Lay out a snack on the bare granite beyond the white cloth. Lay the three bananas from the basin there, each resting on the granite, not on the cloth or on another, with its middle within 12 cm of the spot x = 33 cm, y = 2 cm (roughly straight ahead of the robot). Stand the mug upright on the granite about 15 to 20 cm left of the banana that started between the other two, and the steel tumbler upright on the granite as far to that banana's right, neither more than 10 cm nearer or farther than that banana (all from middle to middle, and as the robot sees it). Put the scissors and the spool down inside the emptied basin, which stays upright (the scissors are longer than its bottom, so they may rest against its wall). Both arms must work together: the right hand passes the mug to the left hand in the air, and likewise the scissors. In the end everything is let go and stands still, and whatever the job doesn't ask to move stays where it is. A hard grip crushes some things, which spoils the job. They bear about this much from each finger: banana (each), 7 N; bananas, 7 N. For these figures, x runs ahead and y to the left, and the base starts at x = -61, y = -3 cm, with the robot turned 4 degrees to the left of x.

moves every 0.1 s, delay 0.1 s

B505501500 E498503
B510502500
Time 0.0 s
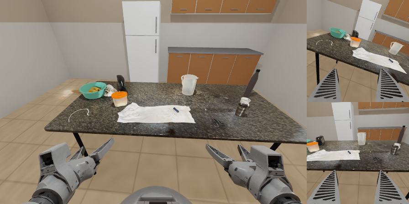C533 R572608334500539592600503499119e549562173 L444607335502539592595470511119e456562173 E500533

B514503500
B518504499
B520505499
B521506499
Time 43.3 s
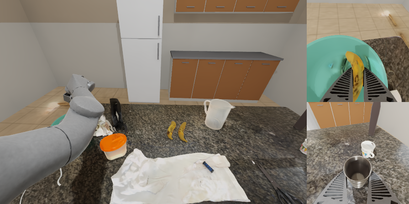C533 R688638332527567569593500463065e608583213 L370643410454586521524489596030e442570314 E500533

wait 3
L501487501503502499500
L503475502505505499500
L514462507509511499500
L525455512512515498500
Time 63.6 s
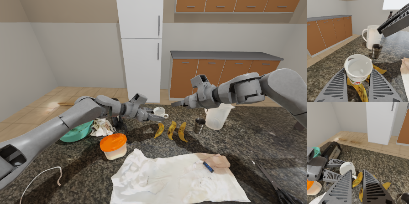C533 R529598388453560565587518546033e612577277 L508622396574550545552500414069e396569289 E500533

R551527453495503501505
R549528451494502500507
R550529449494502500505
R550530447493503500508 L496503501499495499490
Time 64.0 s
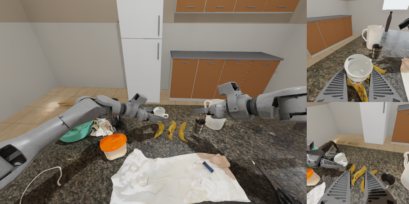C533 R551599373455559568589519542041e621575251 L508622396574550545552500414069e396569289 E500533

R551527448493503500506e494505440 L492506502499490499490
R552524450494503500507e498494441 L487513500498484500490
R552525449493503499505 L482516500497479500490
R551526449492503497508 L480518498497477500490
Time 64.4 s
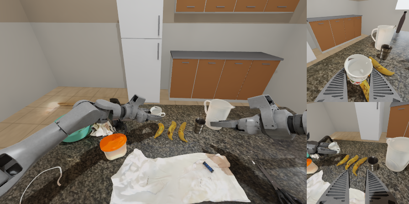C533 R572604356458562567590520538049e619576229 L502623400564550558567500426069e396573284 E500533

R552523452493503496506e497479449 L480520496498477500490
R552523453493503496508e498471447 L481521495499476500490
R552524453493504496506 L482521494499476500490e531542473
R554525453493505495508 L486523493500476499490e538542473
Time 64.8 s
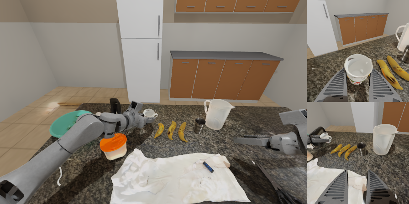C533 R593611339465569564593517533058e617570210 L490630401539551576589501454069e401586274 E500533

R554524454493505494506 L487526493500475499490
R553526455493505493510 L493528493500478498490
R553528457493506492508e489476467 L495528495501481497490
R552532458494507492512 L498525497501487497490
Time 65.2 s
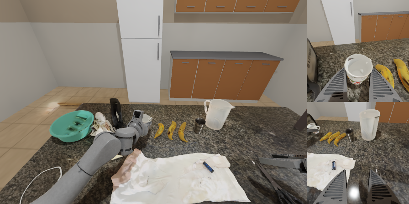C533 R614620323475576560596511526069e613562196 L483640400512551585599502486069e415599266 E500533

R551536459494507492509 L501522498500491498490
R540542467494508494506 L501516499500496499490
R531544475495509494500 L503513499
R520536488497508496500 L501506500500500500532e505503496
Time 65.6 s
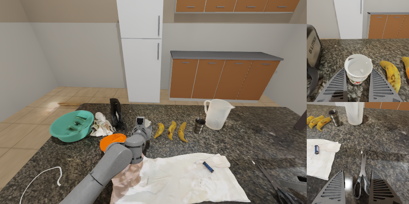C533 R631635309489583555599502517078e609558188 L483648399503551586600499496069e422603263 E500533

R511527497499507499500 L501502500500500500532e505503497
R506513502500504500500 L502502499500500500523
R505504500 L502502499500500500505
R504501499 L502502499
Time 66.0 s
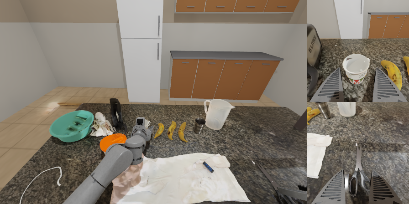C533 R634644308494584555600501510079e606562188 L483648399503550586600499497099e423603262 E500533

R504501498 L502501499
R504501498
R504501498
R503501499
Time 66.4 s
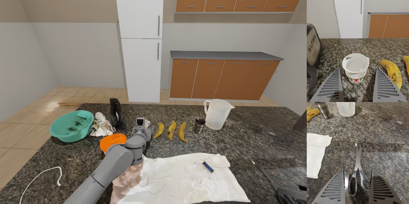C533 R634644308494584555600501510079e606562188 L483649399503550586600499497099e423603262 E500533

R502500499
hold
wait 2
L500494490
L500488480
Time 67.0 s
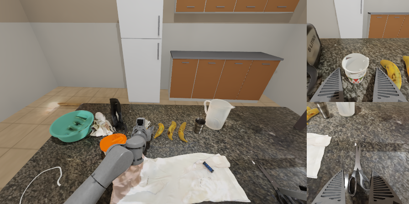C533 R635644308494584554600501509079e606562188 L483648399503550586600499497099e423604261 E500533

L498483470
L498482464498500500500
L506489465489499495500e520509479
L515496468482499491500e544514489
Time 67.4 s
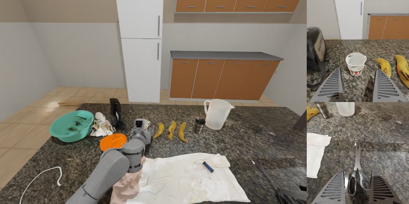C533 R635644308494584554600501509079e606562188 L483642388503553585600498498099e423605254 E500533

L535495461483507488500
L546493455486515487500
L546494453492520490494
L547493454496523492494
